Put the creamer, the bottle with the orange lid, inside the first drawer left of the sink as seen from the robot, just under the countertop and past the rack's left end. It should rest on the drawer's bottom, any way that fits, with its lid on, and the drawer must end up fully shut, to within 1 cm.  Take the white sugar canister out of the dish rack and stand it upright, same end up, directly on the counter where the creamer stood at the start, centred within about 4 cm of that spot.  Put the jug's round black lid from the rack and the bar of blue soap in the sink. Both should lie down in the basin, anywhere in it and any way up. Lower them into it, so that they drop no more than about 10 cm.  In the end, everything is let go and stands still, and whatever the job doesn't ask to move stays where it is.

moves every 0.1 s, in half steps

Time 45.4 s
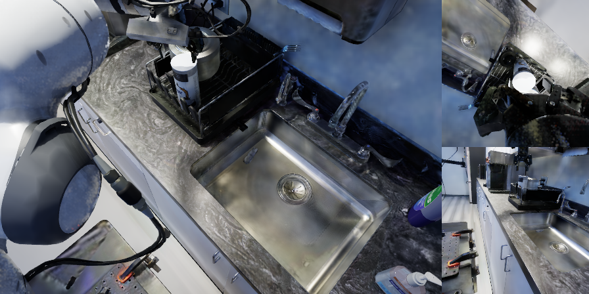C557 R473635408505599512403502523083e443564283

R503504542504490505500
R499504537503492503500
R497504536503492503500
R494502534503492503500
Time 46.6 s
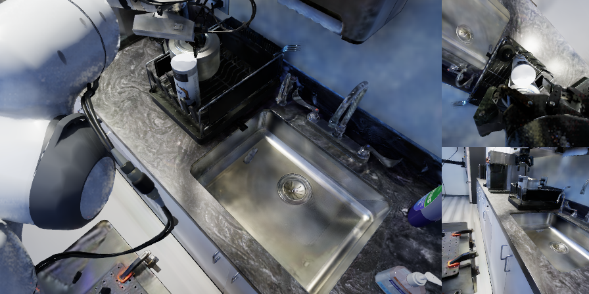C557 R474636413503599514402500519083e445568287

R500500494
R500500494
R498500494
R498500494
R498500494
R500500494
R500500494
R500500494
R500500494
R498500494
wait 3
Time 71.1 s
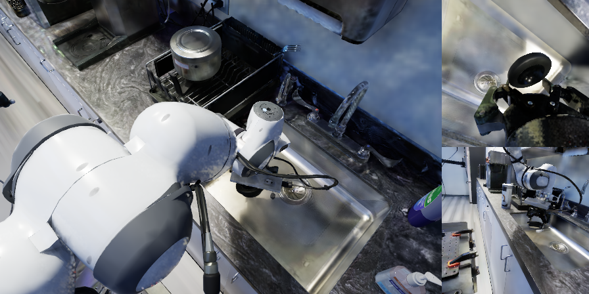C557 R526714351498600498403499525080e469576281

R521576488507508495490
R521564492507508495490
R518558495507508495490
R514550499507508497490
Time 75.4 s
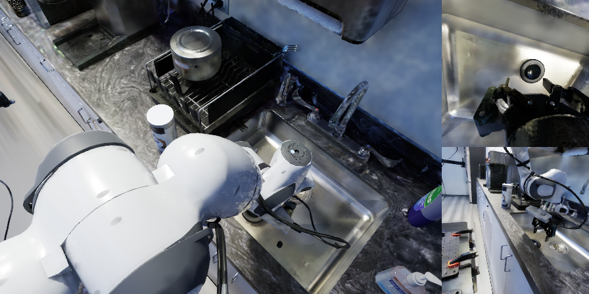C557 R539717330496600503418494557083e474574273

R508414389503546518500
R508434405502542516500
R507450420502536516500
R502466445501526514500
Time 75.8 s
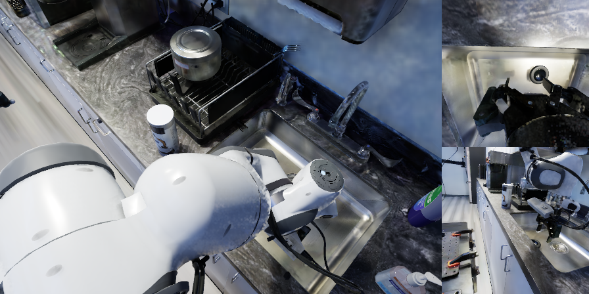C557 R542706313490599505432489573083e470567263

R507468446501526513500
R512466442501528513500
R519462433501532514500
R515466445502526512500
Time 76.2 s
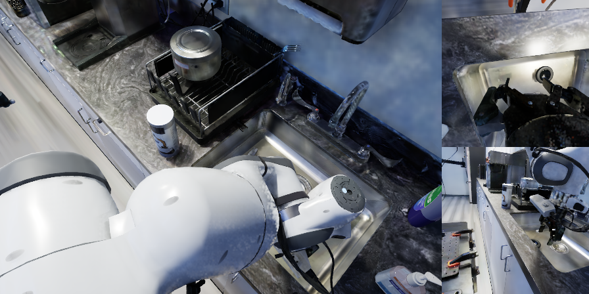C557 R545702303487599506443487581083e469565259

R519464443502526512500
R521462443503528514500
R523460437503530514500
R522464453503524514500
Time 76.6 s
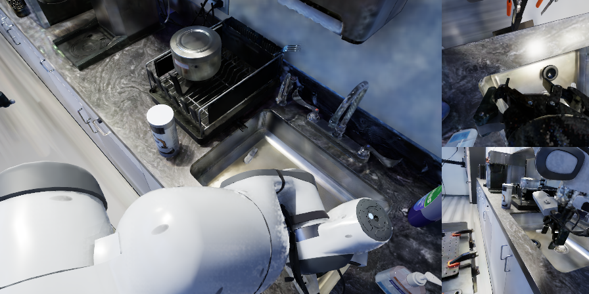C557 R548698292484598508455486588083e468563255

R528462450503524514500
R530460450503528514500
R535458441503530514500
R529464454504524511500
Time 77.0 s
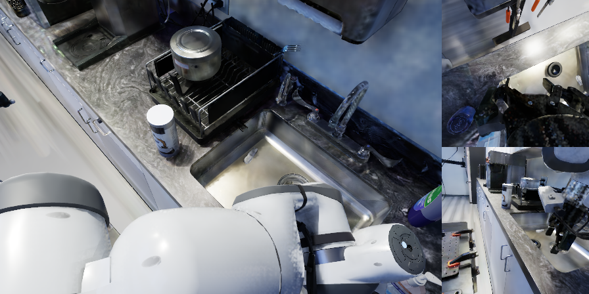C557 R551693281480598510468484594083e468563252

R535464452504526511500
R538464453504530511500
R544462447505532513500
R537468462504524511500
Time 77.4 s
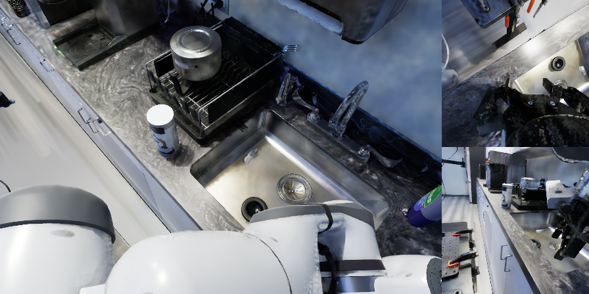C557 R555688271478597512483484597083e468562249

R545472461504526511500
R553476460504530511500
R560478455503532514500
R573484450503536514500
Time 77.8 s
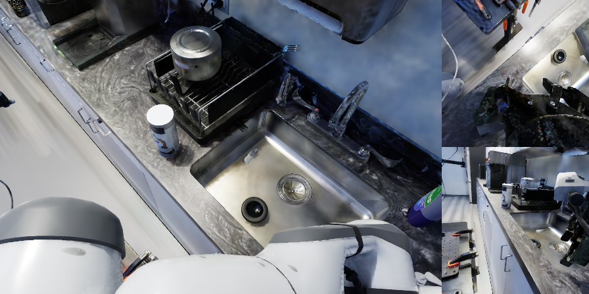C557 R560684262477596515498484599083e470563246

R584488450503538514500
R585494458502534512500
R591502464502534512500
R598506470502536510500
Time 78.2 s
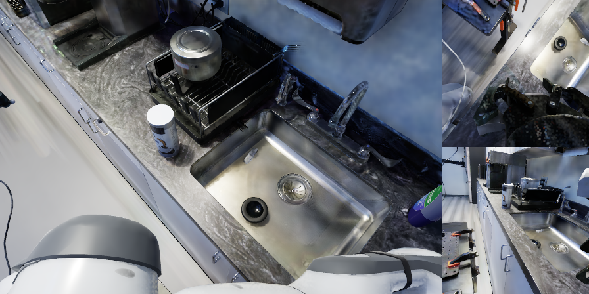C557 R569681252477596519518485597083e476567244

R598510477502534510500
R604514481502534510500
R607516484502534510500
R606518487501532508500
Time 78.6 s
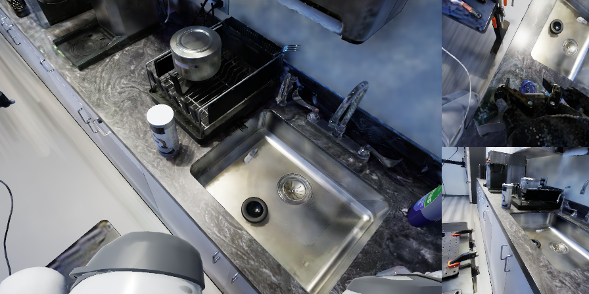C557 R581682246478595522536487592083e484574243

R586518495501524508500
R575516499500520506500
R568514504502516506500
R562510504502514506500
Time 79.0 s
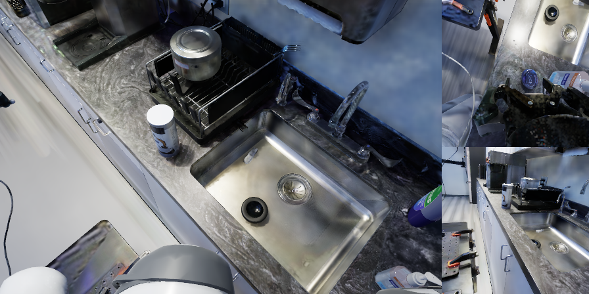C557 R590684243479595522547489588083e491582242

R555510504504512505500
R550510506504510505500
R544510509504508505500
R539510511504506505500
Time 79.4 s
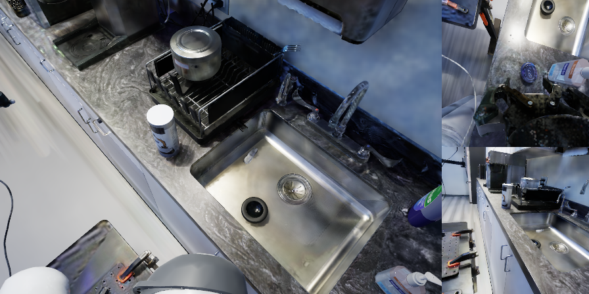C557 R595684242480595523552490585083e494586241

R537510511503506503500
R535508512503506503500
R532508511503506503500
R527506513504502505500
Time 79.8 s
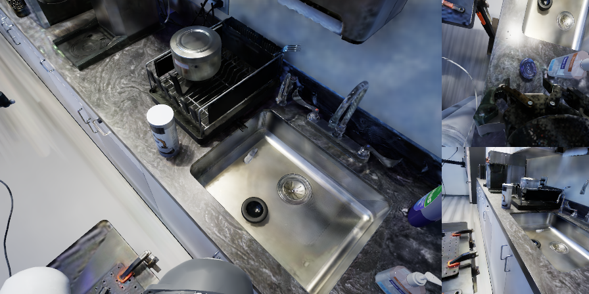C557 R598684241481595523556491582083e496589240

R521506515506500504500
R517508517505498502500
R514508520
R512506521
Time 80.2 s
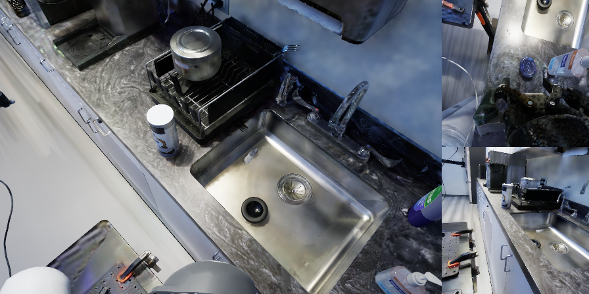C557 R599685240480595524556491582083e497591240

R512506521
R515504516
R514500509
R513494506
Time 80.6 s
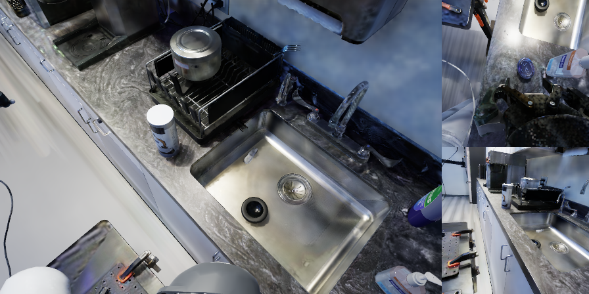C557 R600686243479594526557490582083e499593240

R507492502
R503492501
R499496498
R497498497
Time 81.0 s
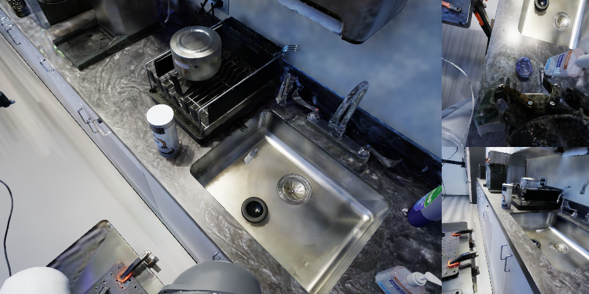C557 R601685243480595525556490582083e499594241

R495500498
R496500500
R496500500
R496500501
R496500501
R496500501
R496500501
R496500501
R496500501
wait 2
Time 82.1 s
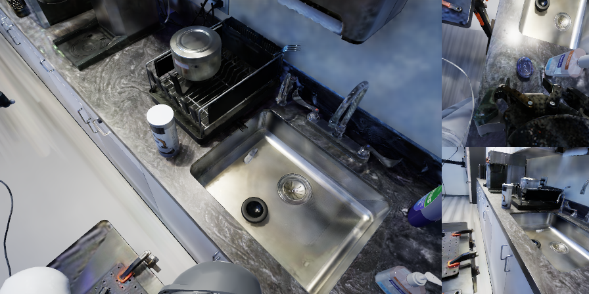C557 R600686243479595525556490583083e499594241

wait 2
R490512508
R483528517
R479542523
R477550528
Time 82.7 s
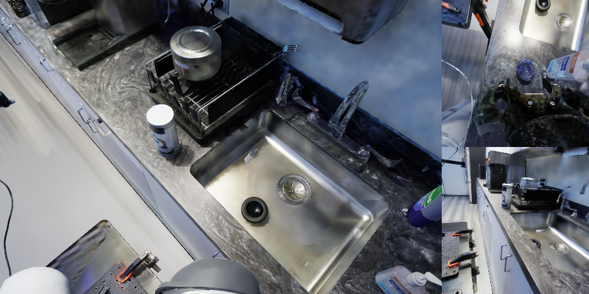C557 R598690244478594525556491583083e499593241

R477548528
R478540526
R482530520
R488516513
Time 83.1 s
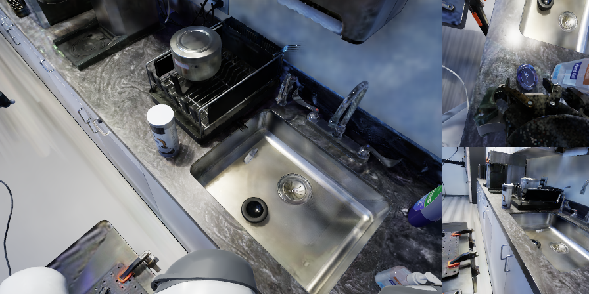C557 R594696248478594525555491583083e498592244

R492512512
R495510510
R495512510
R496514512
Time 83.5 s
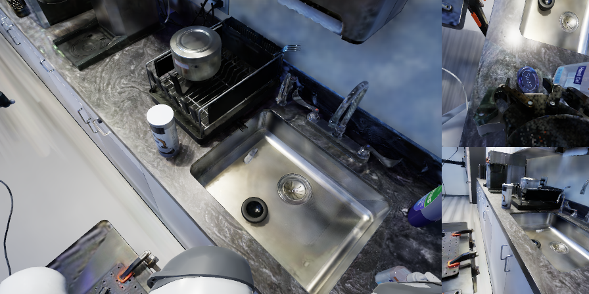C557 R593698249478594525556491583083e497591244

R496516512
R496516512
R499510509
R502504506
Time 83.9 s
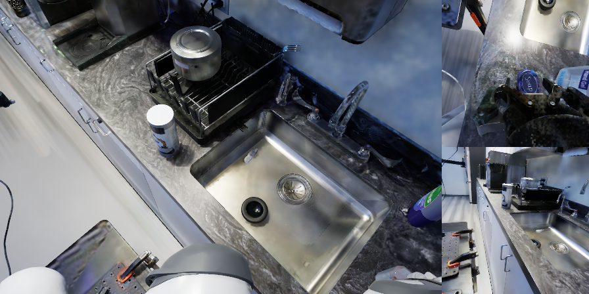C557 R592701250478594525556491583083e497590245

R506500504
R506498504
R505498502
R503500501500500500460
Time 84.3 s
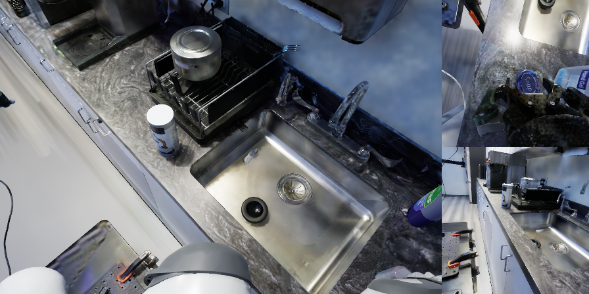C557 R592700251479594525556490583082e497590245

R502500499500500500460
R502502499500500500460
R502502499500500500460
R502502499500500500460
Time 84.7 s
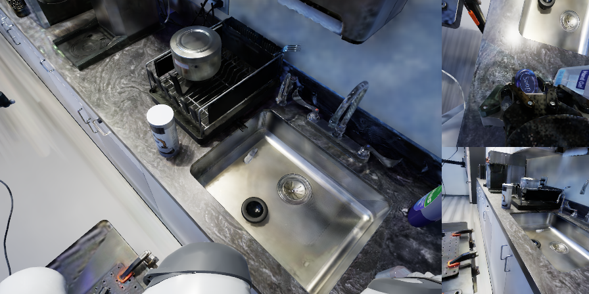C557 R592700251479595525556490583058e497590245

R500502500500500500460
R500502500500500500460
R500502500500500500460
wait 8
R482460505
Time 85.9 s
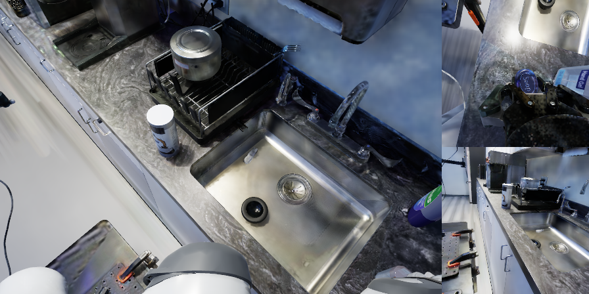C557 R592700251479595525556490583058e496589245

R463420510
R443414529497500499490
R426418546
R413436557493502498490
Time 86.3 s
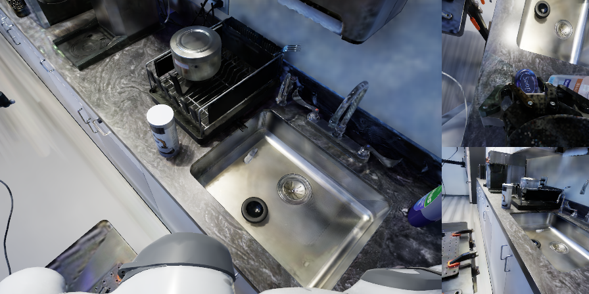C557 R587692256480594526555488583058e491582246

R429460545494502500490
R430478546491504499490
R433488548491504499490
R431492555490504497490
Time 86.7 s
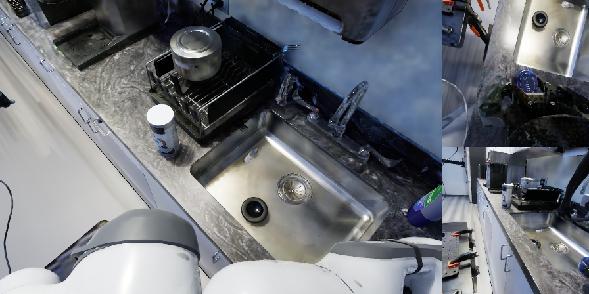C557 R578689265481595525555489583058e483574249

R446488543491504499490
R452490549490504497490
R457492555492504497490
R459498565492504497490
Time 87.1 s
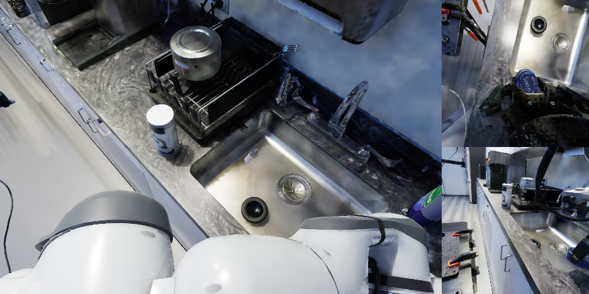C557 R571690274482596523555490583058e478570252

R468498549492504497490
R473504553490504497490
R479508557490504497490
R481514567490504497490
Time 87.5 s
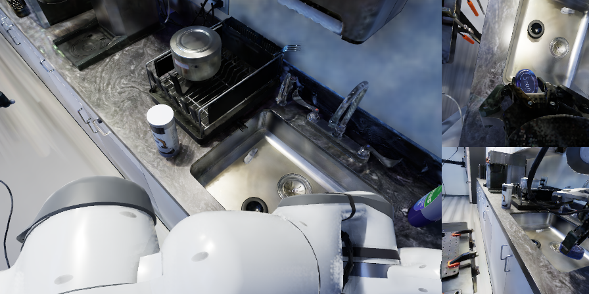C557 R566693285484596521554491583058e476568255

R488508552492504497490
R491522549492504497490
R494538545492504497490
R496554551492504497490
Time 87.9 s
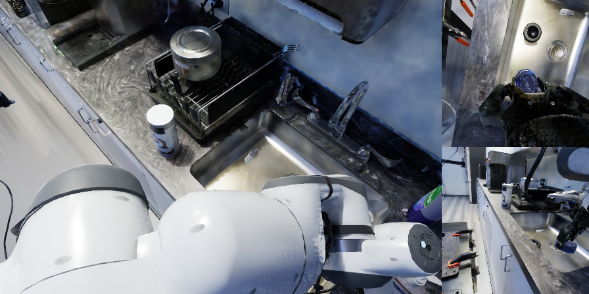C557 R563697294485597519554492583058e475569259

R502546538492504497490
R506560532493504498490
R509570524493504498490
R511582524493504498490
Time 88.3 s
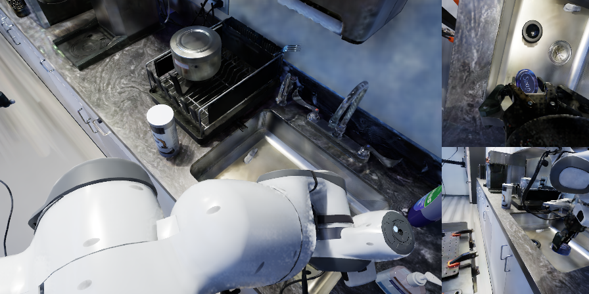C557 R561706300487598517554493584058e478572262

R514566518495504498490
R515572516496504500490
R518576514496506500490
R521580515497506499490
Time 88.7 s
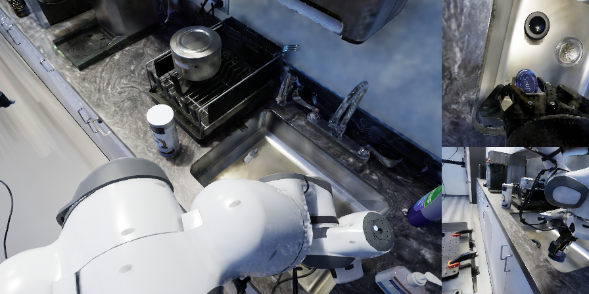C557 R560717301487598515554494584058e482577265

R524568517
R526564518
R528554517
R528548517
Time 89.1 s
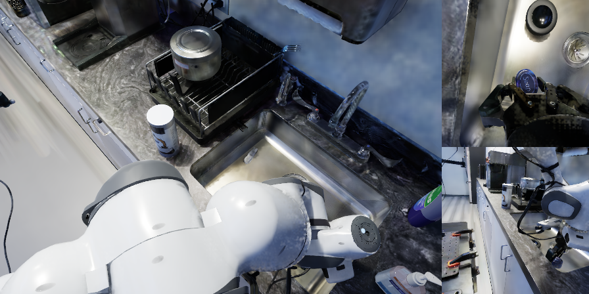C557 R560727302487598514555495584058e486582267

R527542515
R527536513
R526530511
R526526511
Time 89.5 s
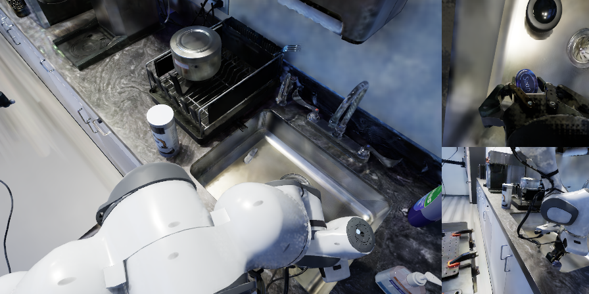C557 R560732303488598514555495583058e488586269

R526524511499502498490
R525522510
R523524510
R523518510
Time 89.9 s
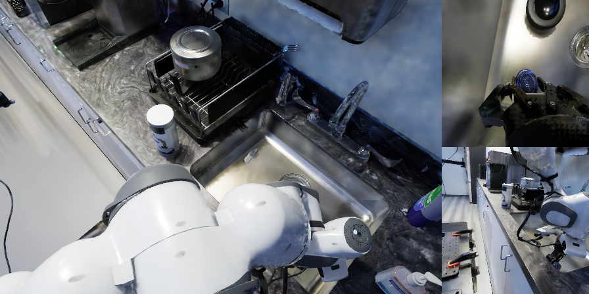C557 R560735304488598514555495583058e489587269

R523514508
R523508508
R523504508500502500525
R523504508500502500525
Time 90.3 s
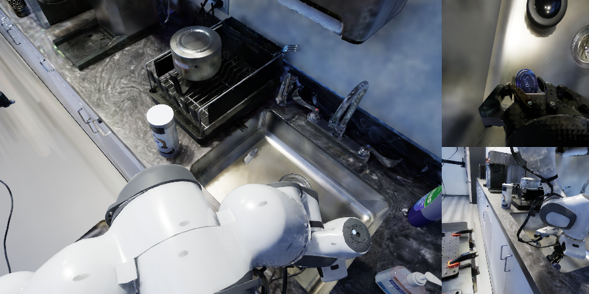C557 R561735304488598514555495583060e489588270

R523504508500502500525
R517504506500502500520
R510506503499502503512
R503506497
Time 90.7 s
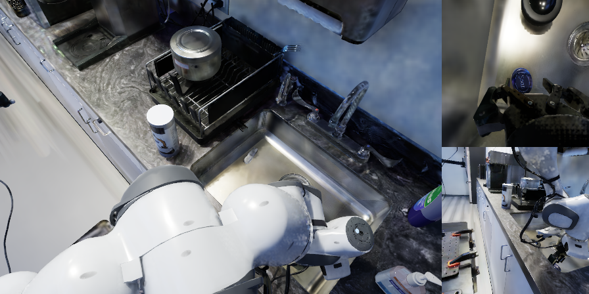C557 R563736305489598515555494583083e490590270

R500502496
R499500496
R497496497
R497496499
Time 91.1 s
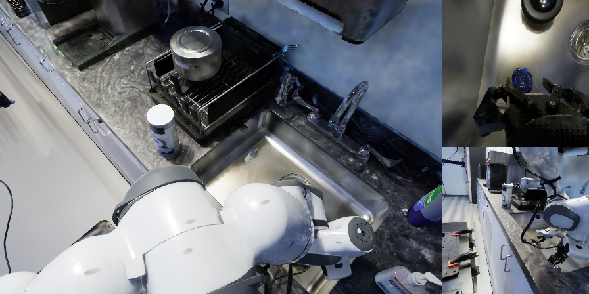C557 R563736305488598514556495583083e490591271

R497496499
R497496499
R497496499
R497496499
R497496499
R497496499
R497496499
R497496499
R497496499
R497496499
R497498499
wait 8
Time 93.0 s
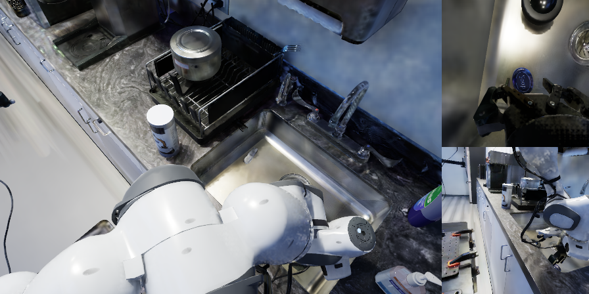C557 R563736305488598514556495583083e490590271

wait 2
R499450503
R497402503
R495358504
R491332504
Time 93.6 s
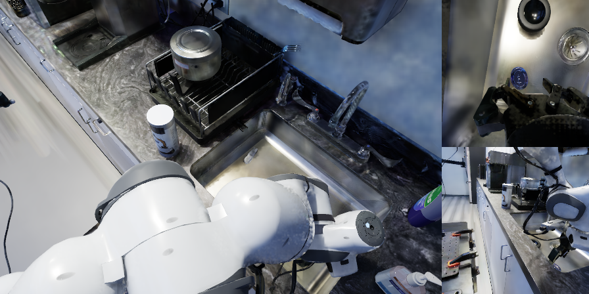C557 R564724306488598515556494583083e486584269

R486324501
R482330498
R481338496
R481344496
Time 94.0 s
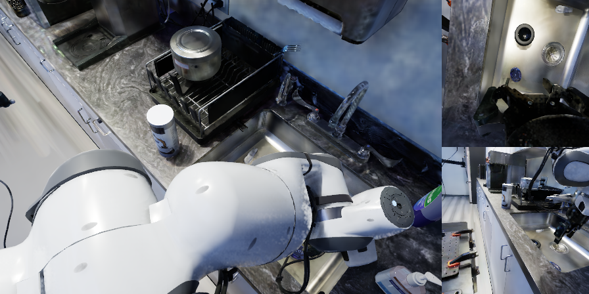C557 R563697307488598516556494583083e475571264

R487394494
R492444495
R495488493
R500512494
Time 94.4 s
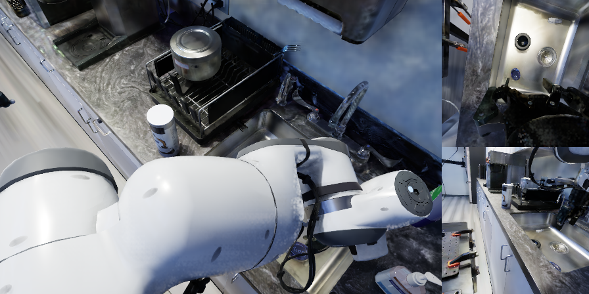C557 R561685307488598516556494583083e469565261

R502516495
R508512499
R511506502
R512502504
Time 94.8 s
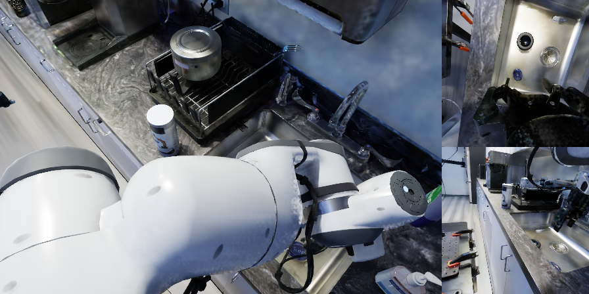C557 R560687306487598514556496583083e469566262

R514500503
R514498503
R512500504
R508500503
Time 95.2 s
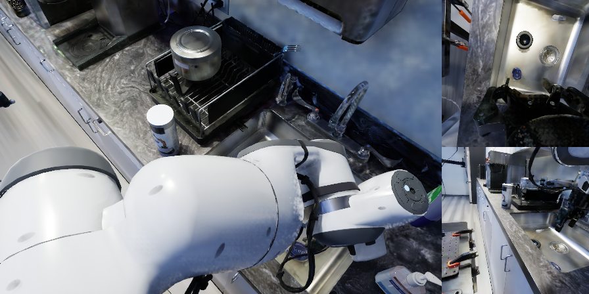C557 R561687306488598514556495583083e470566262

R503502503
R501500502
hold
hold
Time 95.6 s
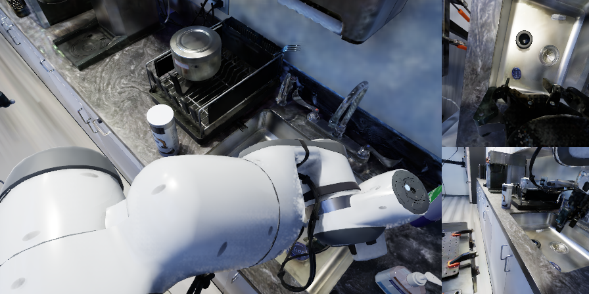C557 R562687307488598514556495583083e470566262

hold
hold
hold
hold
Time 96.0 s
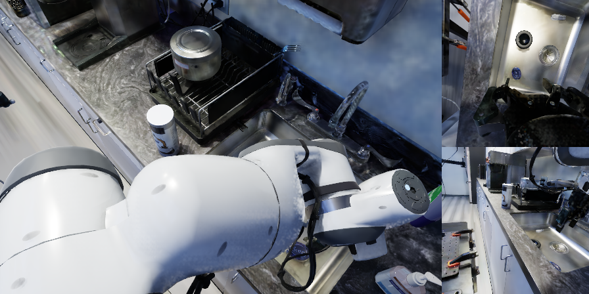C557 R562687307488598514556495583083e470566262

hold
hold
hold
hold
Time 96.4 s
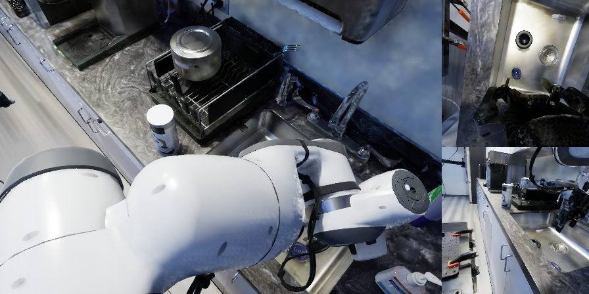C557 R562687307488598514556495583083e470566262

hold
hold
hold
hold
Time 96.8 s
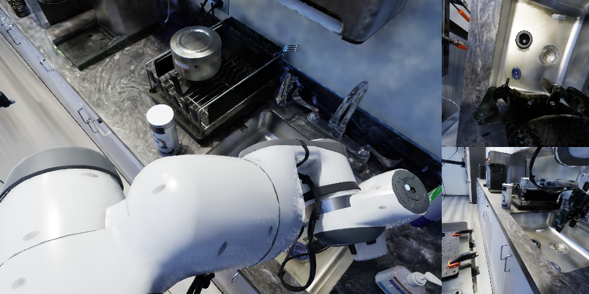C557 R562687307488598514556495583083e470566262

done
